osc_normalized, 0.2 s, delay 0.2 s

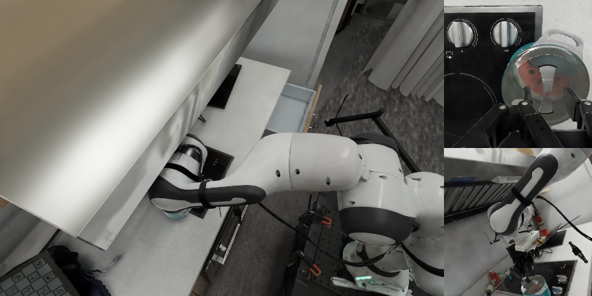R 700 134 312, -2 -1 -100, -1 100 -1, 40. Camera 410 357 1065, 24 -51 -83, -90 -43 0

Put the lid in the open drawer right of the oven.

[-0.002, 0.003, -0.004, 0.000, 0.000, 0.000, 0.10]
